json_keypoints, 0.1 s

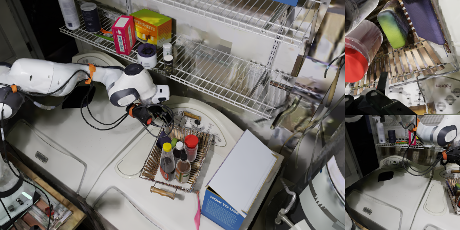R 576 -413 205, 19 -21 -96, 18 97 -18, 85. Camera -51 -902 1210, 52 36 -77, 57 -82 0
{"arm": {"points": [552.6, -387.5, 320.1, 566.7, -463.8, 214.6, 585.3, -362.5, 195.8]}}

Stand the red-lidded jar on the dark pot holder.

{"arm": {"points": [563.9, -492.0, 316.3, 573.6, -554.0, 201.4, 598.7, -452.3, 196.5]}}
